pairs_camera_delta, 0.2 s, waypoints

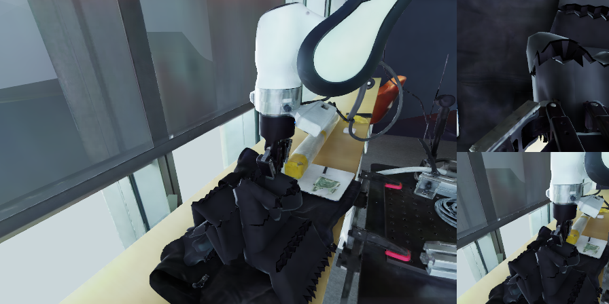R 108 66 524, 6 90 43, -54 39 -75, 22. Camera 444, -9 -91 -41

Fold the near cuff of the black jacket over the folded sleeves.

position x=+4 y=+1 z=+0 rotation rx=+0.1 ry=+0.7 rz=-0.1 grip=-21
